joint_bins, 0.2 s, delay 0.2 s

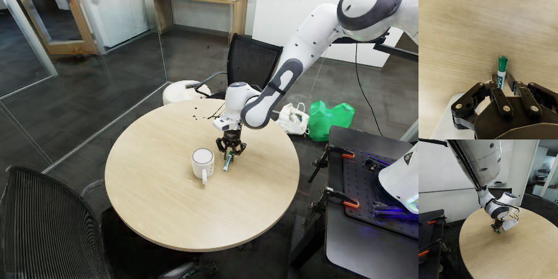R joints -39 65 28 -102 -33 153 -90, 576 -53 17, -3 22 -97, -100 -8 1, 32. Camera 404 554 741, 29 -66 -70, -92 -40 -1

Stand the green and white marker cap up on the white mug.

127 128 129 128 128 127 127 0
